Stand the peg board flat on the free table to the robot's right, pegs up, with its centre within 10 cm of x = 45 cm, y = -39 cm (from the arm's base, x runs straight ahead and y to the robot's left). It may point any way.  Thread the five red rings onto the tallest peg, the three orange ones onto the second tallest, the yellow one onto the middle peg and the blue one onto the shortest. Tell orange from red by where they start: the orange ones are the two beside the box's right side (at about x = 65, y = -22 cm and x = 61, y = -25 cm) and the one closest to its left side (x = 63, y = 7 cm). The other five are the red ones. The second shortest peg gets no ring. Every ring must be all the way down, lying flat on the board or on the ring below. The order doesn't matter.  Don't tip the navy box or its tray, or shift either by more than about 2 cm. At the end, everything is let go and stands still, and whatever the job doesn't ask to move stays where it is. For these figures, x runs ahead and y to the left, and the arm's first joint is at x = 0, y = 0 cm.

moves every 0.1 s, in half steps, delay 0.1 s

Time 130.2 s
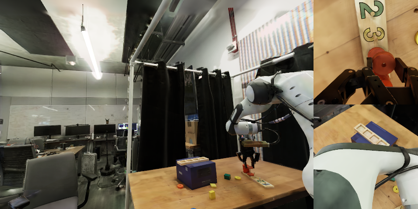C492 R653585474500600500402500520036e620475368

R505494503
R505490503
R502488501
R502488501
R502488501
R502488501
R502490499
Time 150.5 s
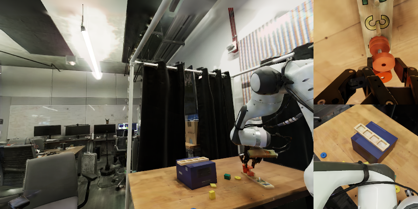C492 R654585476508591540402501519035e617468357

R496496495
R496496495
R496496495
R498496494
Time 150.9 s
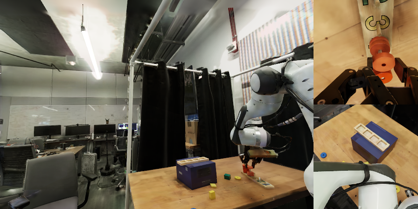C492 R654585475508592539402501519035e618468357

R499496496
R499496496
R499496496
R499496498
R501498498
R502500499
R504504501
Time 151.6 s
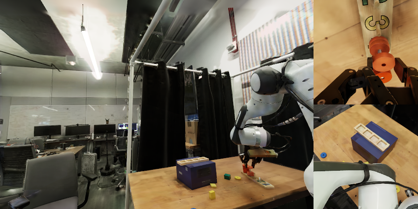C492 R654584475508592539402500518035e618468357

R504504501
R504506501
R504506501
R502506501
R503508503
R503508503
R503508503
R503510503
R501510504
R502510506
R500508506
R502504508
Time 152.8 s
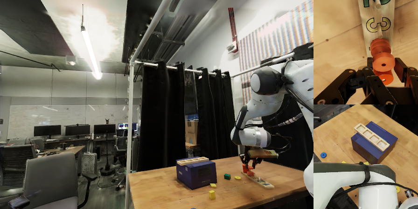C492 R654585475508592538402500519035e618468357

R503502510
R503500510
R503500510
R502502508
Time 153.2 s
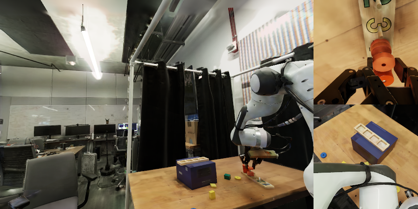C492 R655586475508592538402501519035e618468358

R502504506
R501504504
R501502504
R501502504
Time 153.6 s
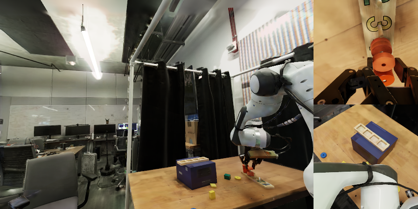C492 R655586476508592538402500519035e618469359

hold
hold
R500506500
R500508500
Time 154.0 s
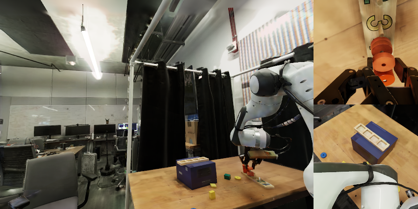C492 R655587476508592539402500519035e618469359

R500512500
R499516498
R499512498
R499508498
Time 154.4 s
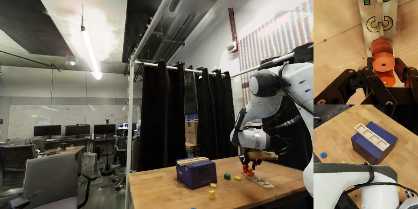C492 R655588477508592539402500519035e618469360

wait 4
R499502498
R499506498
R499510498
R499512498
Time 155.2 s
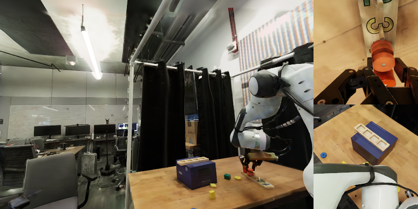C492 R655589477508592539402500519035e618470361

R499512498500500500518
R499508498500500500518
R499506498500500500518
R501502498500500500511
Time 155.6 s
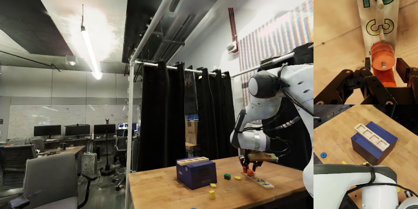C492 R655590477508592539402500519046e618470361

R499502498
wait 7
R499490498
R499480498
R499456498
R499432498
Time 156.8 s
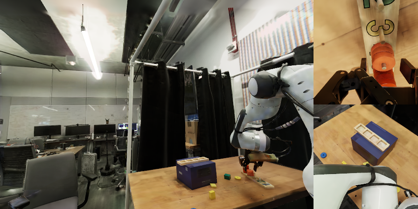C492 R655590477508592539402500519053e618470361

R488428493496492501507
R475434487490486503507
R452464479478466503505
R436490475469446501500
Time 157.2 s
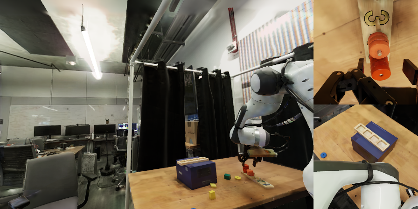C492 R652583476504592538401500512060e618468357

R424514475460428498500
R422528476456418492500
R429534480457420488500
R439540485460424485500
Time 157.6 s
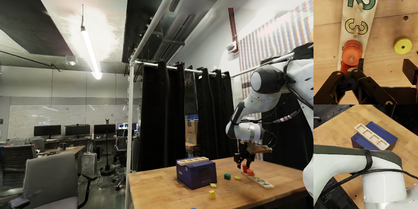C492 R640585472495597522402500480060e617468357

R452538492466438485500
R461534495473448485500
R475524499479464487500
R485514500484476490500
